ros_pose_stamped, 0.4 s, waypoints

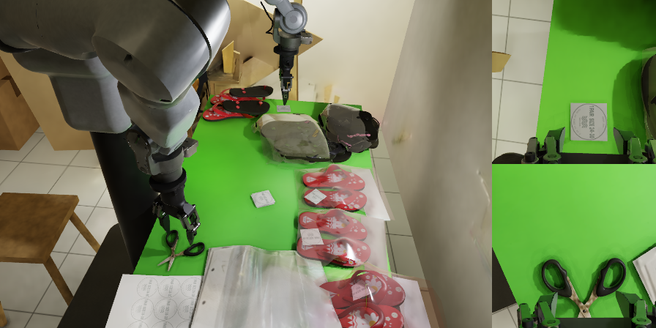R 182 -186 47, 0 0 -100, 93 -36 0, 66. L 382 481 44, 0 0 -100, 15 -99 0, 56. Camera 417 -737 748, -11 76 -64, 99 14 0
right_pose: {position: {x: 0.1820, y: -0.1859, z: 0.0473}, orientation: {x: 0.826, y: 0.564, z: -0.001, w: 0.001}}
right_gripper: {position: 0.0658}
left_pose: {position: {x: 0.3819, y: 0.4811, z: 0.0441}, orientation: {x: -0.997, y: -0.075, z: -0.002, w: 0.001}}
left_gripper: {position: 0.0563}

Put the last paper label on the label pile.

right_pose: {position: {x: 0.1818, y: -0.1858, z: 0.0473}, orientation: {x: 0.826, y: 0.564, z: -0.002, w: 0.001}}
right_gripper: {position: 0.0665}
left_pose: {position: {x: 0.3820, y: 0.4817, z: 0.0098}, orientation: {x: -0.997, y: -0.075, z: -0.002, w: 0.001}}
left_gripper: {position: 0.0578}
